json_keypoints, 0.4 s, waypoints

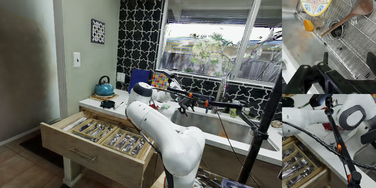R 650 183 308, 41 -50 -76, -59 49 -64, 68. Camera -484 -111 747, 77 57 -28, 62 -78 11
{"arm": {"points": [601.2, 242.8, 399.6, 676.5, 161.2, 336.2, 624.2, 204.1, 280.0]}}

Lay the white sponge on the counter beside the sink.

{"arm": {"points": [562.1, 344.3, 447.1, 649.6, 267.5, 389.1, 567.3, 281.1, 333.6]}}
